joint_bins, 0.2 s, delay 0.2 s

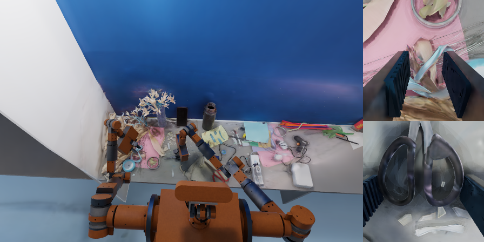R joints 154 -116 -127 -37 26 100 -63, 451 84 21, -2 4 -100, 96 29 -1, 68. L joints -118 -81 90 -103 -44 133 82, 441 371 100, -12 -40 -91, -96 29 0, 29. Camera -91 47 1273, 55 3 -84, 5 -100 -1

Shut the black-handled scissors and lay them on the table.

128 128 128 128 128 128 128 227 128 128 128 128 128 128 128 83
